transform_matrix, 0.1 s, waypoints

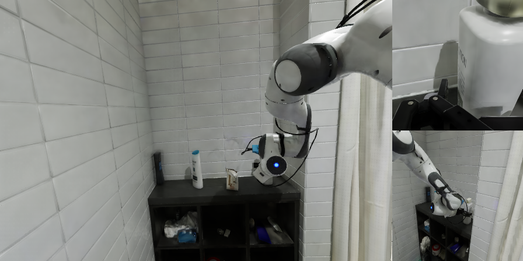R 687 -310 396, 68 -65 -34, -69 -72 0, 88. Camera 80 420 740, 89 -44 -13, -45 -89 -7
matrix: 0.246 -0.691 0.679 0.687 -0.239 -0.723 -0.649 -0.310 0.939 -0.003 -0.343 0.396; gripper: 0.088

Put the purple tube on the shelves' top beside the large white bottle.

matrix: 0.236 -0.691 0.683 0.641 -0.229 -0.723 -0.652 -0.261 0.945 -0.003 -0.328 0.400
